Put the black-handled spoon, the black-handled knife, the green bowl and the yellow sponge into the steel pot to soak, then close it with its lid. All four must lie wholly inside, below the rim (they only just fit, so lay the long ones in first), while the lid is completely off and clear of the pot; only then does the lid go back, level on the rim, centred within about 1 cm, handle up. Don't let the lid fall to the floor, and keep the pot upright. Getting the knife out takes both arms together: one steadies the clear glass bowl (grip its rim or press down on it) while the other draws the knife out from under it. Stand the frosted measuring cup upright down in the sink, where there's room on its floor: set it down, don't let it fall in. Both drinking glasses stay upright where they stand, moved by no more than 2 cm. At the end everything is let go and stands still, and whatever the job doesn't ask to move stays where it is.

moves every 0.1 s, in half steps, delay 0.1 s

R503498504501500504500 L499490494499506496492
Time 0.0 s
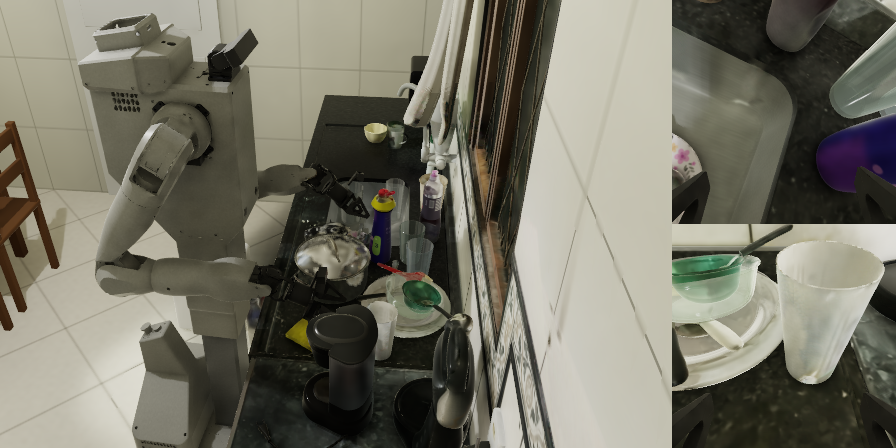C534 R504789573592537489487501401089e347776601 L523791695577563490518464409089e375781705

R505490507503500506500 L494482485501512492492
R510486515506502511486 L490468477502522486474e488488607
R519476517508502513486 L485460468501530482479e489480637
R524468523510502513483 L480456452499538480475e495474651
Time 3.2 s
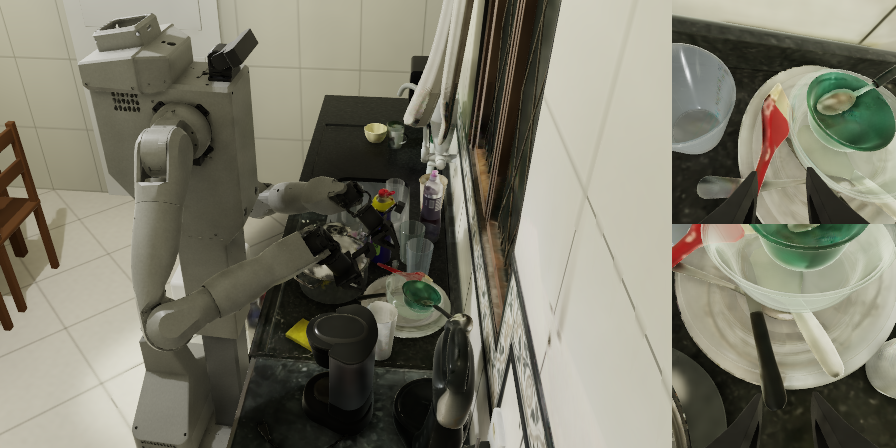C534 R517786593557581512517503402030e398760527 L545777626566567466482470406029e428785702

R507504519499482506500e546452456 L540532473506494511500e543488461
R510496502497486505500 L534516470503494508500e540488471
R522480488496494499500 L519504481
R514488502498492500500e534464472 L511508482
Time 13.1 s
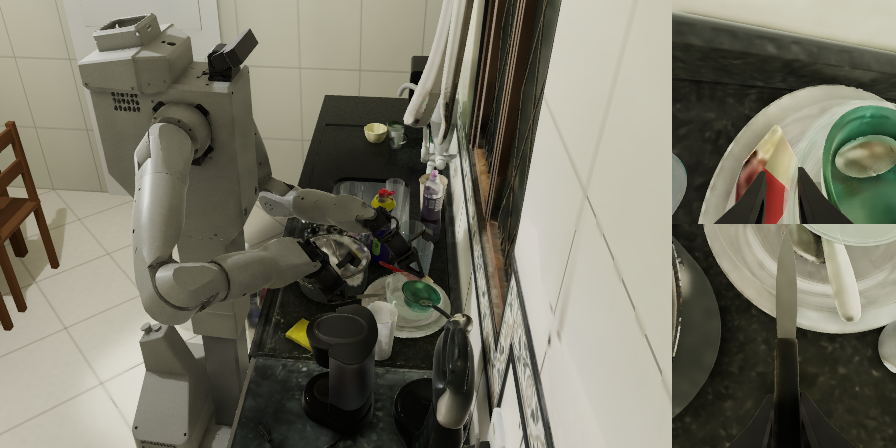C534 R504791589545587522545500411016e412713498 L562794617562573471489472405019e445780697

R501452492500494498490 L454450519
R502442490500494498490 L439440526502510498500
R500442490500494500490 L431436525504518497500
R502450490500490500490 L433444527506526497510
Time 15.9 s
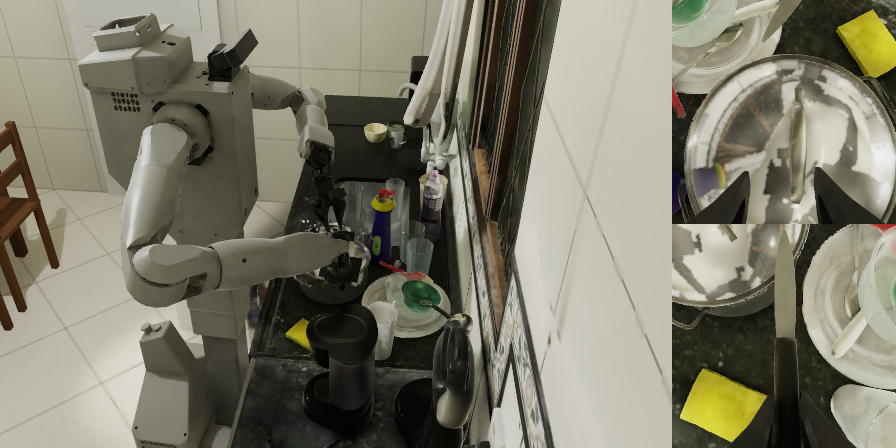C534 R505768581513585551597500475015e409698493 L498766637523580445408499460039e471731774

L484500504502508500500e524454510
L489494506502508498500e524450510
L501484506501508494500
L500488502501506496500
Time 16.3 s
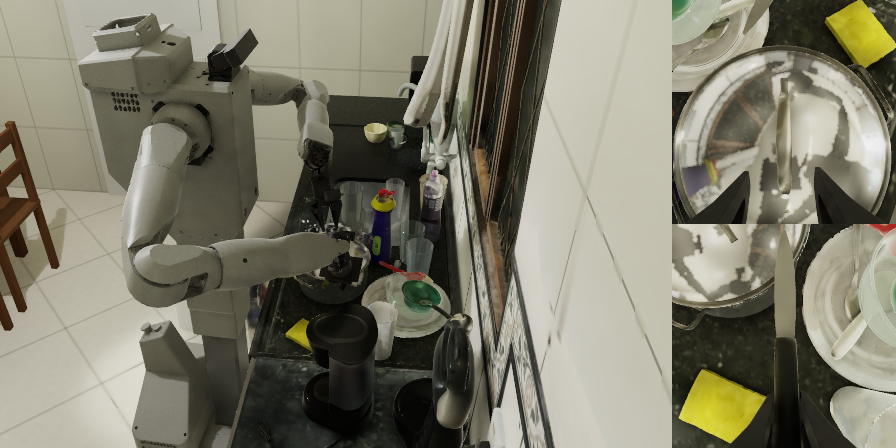C534 R505768581513585552597500476015e410698493 L494767638520581444406499465039e473725776

L496498501
L496500501e510482500
Le510482500
L504492497
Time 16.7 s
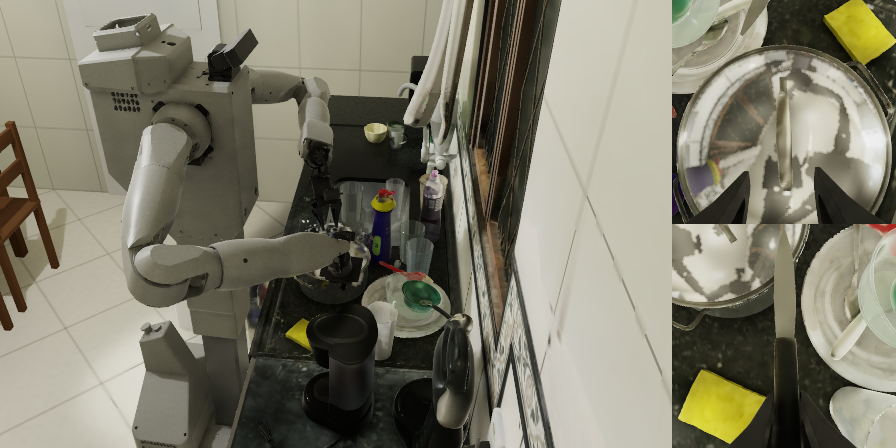C534 R505768581513585552597500476015e410699494 L493767638518581445405499467039e475722776

L508490497
hold
L494504501
hold
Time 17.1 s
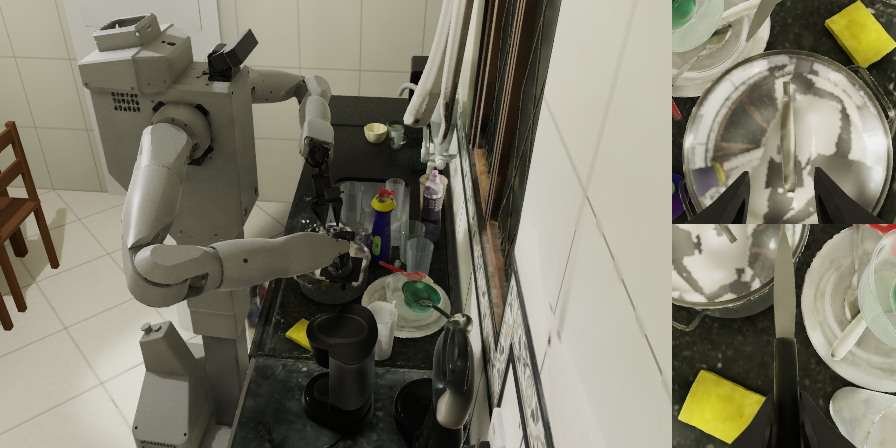C534 R505768581513585552597500476015e410699494 L494766638520581444406500467039e475721776

hold
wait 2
L501506494
L502514490
L503524481e524492482
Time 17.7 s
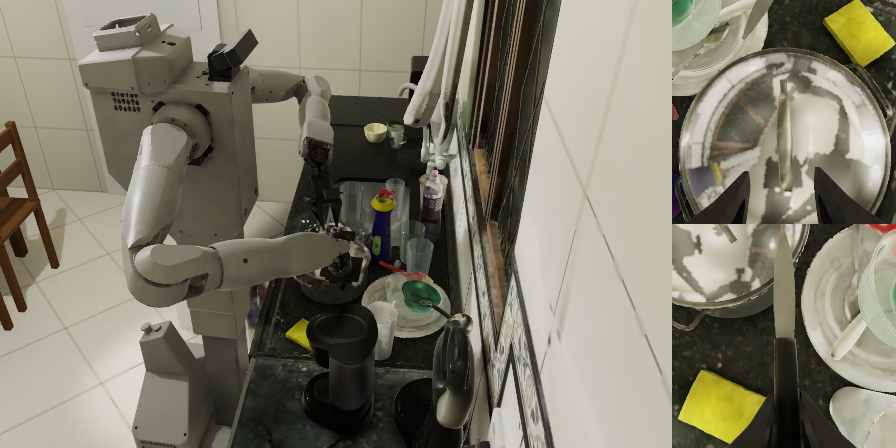C534 R505768581513585552597500476015e410699494 L494766638519581444405500467039e476721776

L504528475e531488477
L509518478
L515504479497498496494
L508512485500498498494
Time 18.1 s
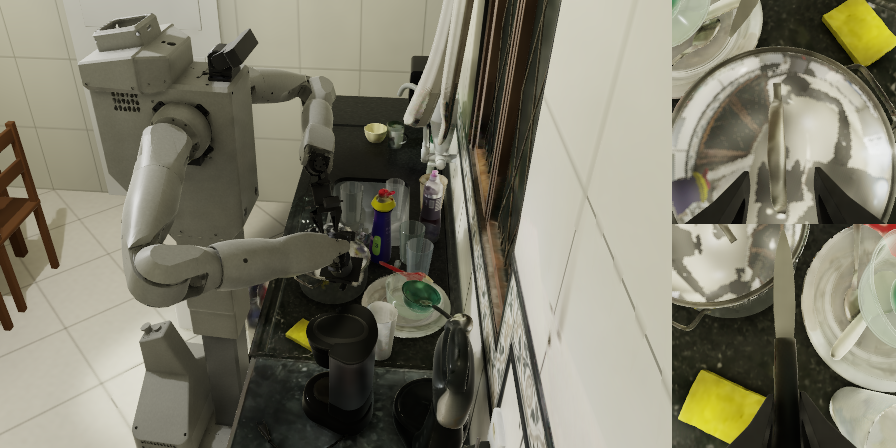C534 R505768581513585552597500476015e410699494 L494771635519581445406500467038e479720773

L504516487e516494487
L502516488e518490487
L505508491
L512500488
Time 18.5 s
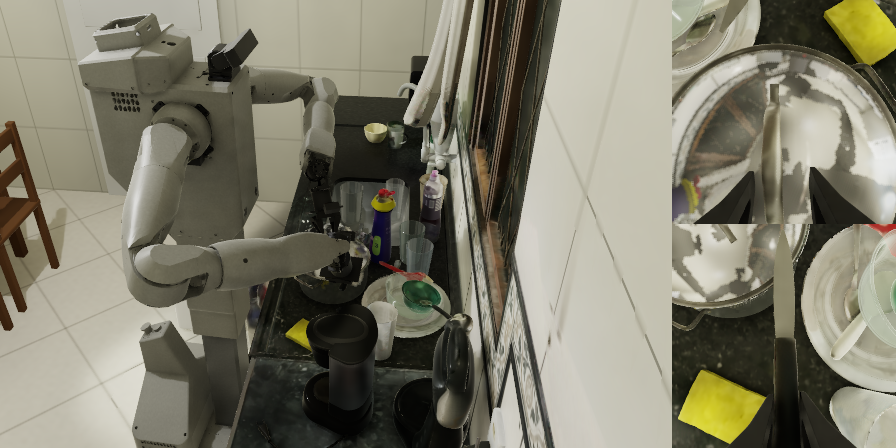C534 R505768581513585552597500476015e410699494 L494775633519581445406500467033e482720771

L506508489
L504508489
L501504494
L500502498
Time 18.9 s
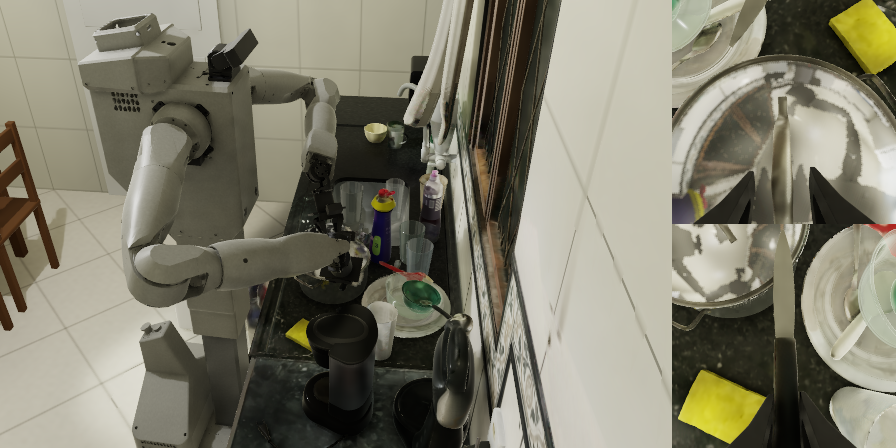C534 R505768581513585552597500476015e410699494 L496775631520581445406501467033e483720769

L500502498
hold
L500502498500502500467
L500502498500502500467
L500502500500500500481
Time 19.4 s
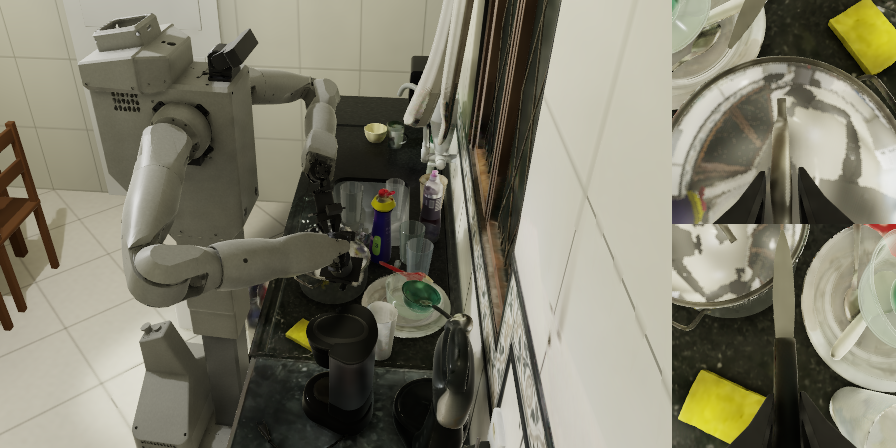C534 R505768581513585552597500476015e410699494 L496775631520581444406501467016e483720769

L500502500500500500488
L498502500500500500488
L498502500500500500488
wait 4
L500494500
L500488500
L500466500
L502446502
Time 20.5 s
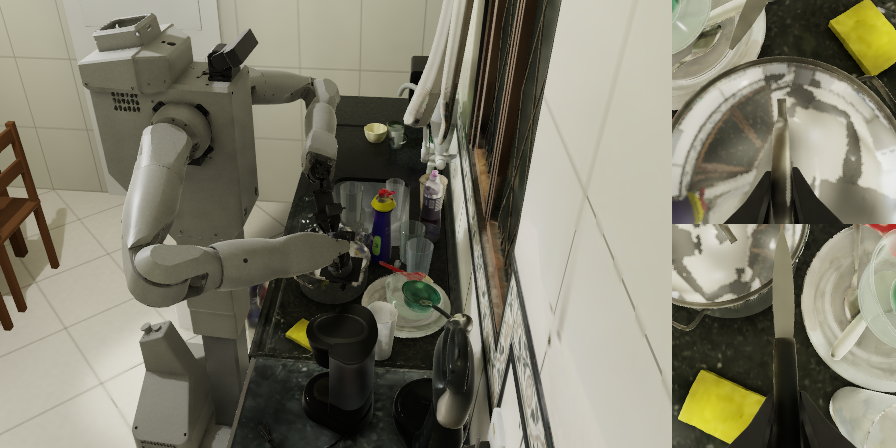C534 R505768581513585552597500476015e410699494 L496775631520581445406501467012e483720769

L500430514
L502422526
L500446555e474444557
L497468569e456446570
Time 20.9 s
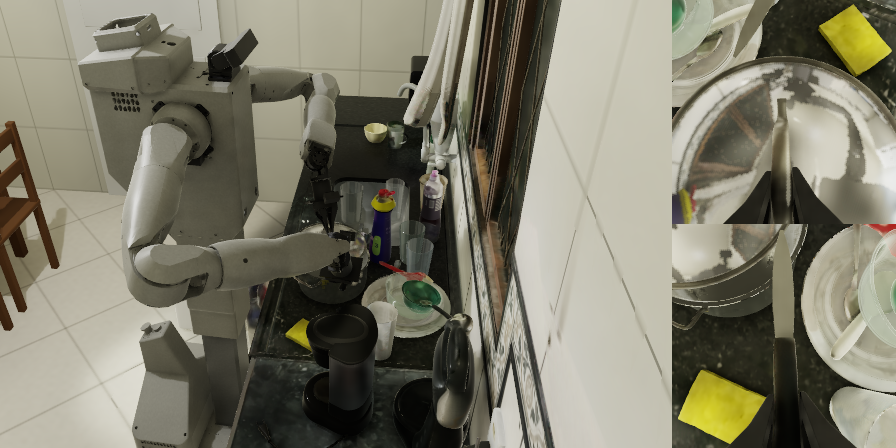C534 R505768581513585552597500476015e410699494 L494765634519581445405500468012e482716773

L496480567
R501500504 L499482569
R500500510500496500490 L493486572
R498500512500494500490 L489486573
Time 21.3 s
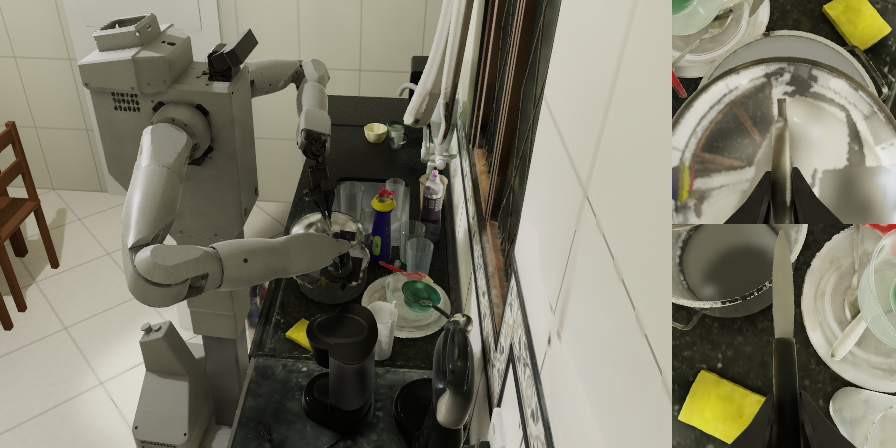C534 R505768581513585552597500476015e411699494 L491763647518581445405500468012e472708785

R496502527498486500490 L496488580
R496502537498480500490 L496486578
R495502547498478498490 L496486578
R496500553498478498490 L502488577
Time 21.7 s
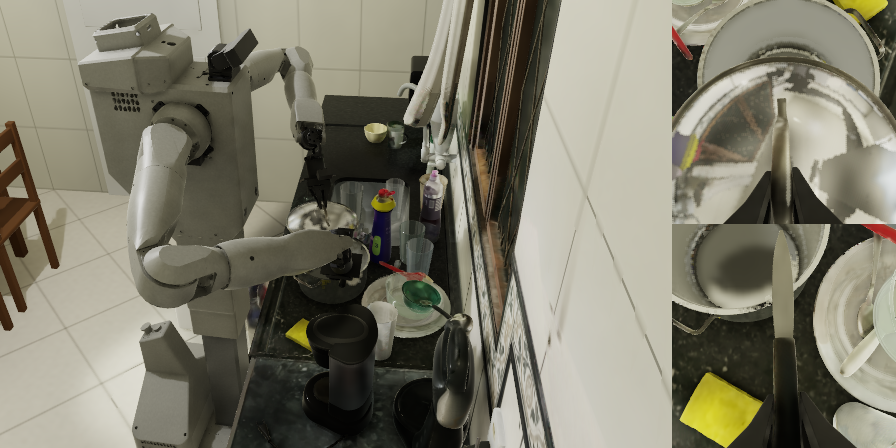C534 R504769586507585552599500486015e415700495 L488762662518581445405499468012e457701796

R494500554498474498490 L508488578e402464546
R494500556498474500490 L512488577
R495500557498474498490 L511492581e402456535
R495500557498474498490e550524523 L508496588e402450532
